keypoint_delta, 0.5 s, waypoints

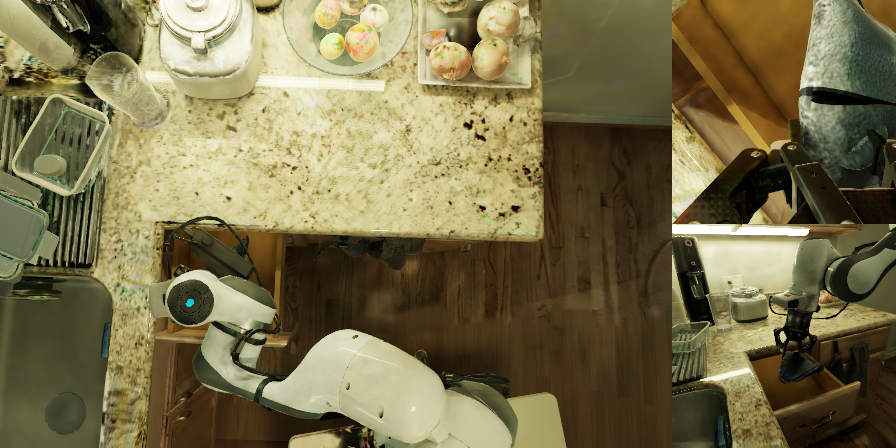R -283 1028 -20, -20 98 5, 79 20 -58, 42. Camera 1044, 1 99 12, 100 -1 0

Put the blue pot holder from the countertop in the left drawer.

R501587508531507480469492524
